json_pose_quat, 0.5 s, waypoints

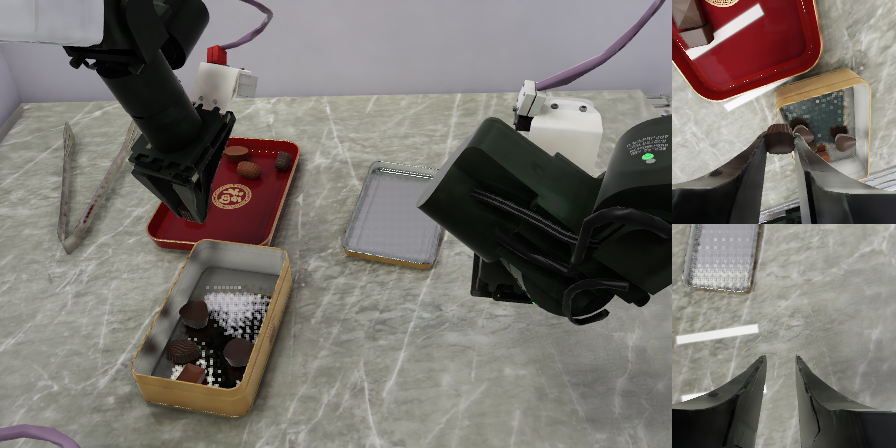R 214 -139 138, 81 -12 -58, -15 -99 1, 27. L 340 183 108, 24 -17 -95, -44 -90 5, 28. Camera -138 12 516, 73 2 -68, 0 -100 -2
{"right": {"position": [0.214, -0.139, 0.138], "rotation": [0.038, 0.886, -0.063, 0.457], "gripper": 0.027}, "left": {"position": [0.340, 0.183, 0.108], "rotation": [0.059, 0.964, -0.218, 0.140], "gripper": 0.028}}

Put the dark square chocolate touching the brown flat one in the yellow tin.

{"right": {"gripper": 0.026}, "left": {"position": [0.197, 0.149, 0.108], "rotation": [0.061, 0.983, -0.095, 0.145], "gripper": 0.021}}
